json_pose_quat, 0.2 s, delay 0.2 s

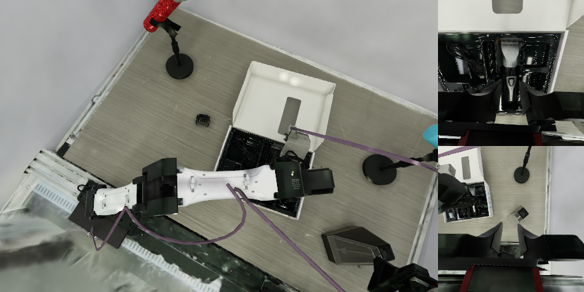R 200 -334 282, 76 1 -65, 1 -100 0, 39. L 317 -99 67, 50 7 -87, 14 -99 0, 43. Camera 144 -3 770, 23 13 -97, 47 -88 -1
{"right": {"position": [0.200, -0.334, 0.282], "rotation": [0.003, -0.907, -0.004, -0.421], "gripper": 0.039}, "left": {"position": [0.317, -0.099, 0.067], "rotation": [0.018, -0.963, -0.070, -0.258], "gripper": 0.043}}

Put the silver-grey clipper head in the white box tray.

{"right": {"gripper": 0.040}, "left": {"position": [0.317, -0.095, 0.082], "rotation": [0.027, -0.965, -0.070, -0.251], "gripper": 0.042}}
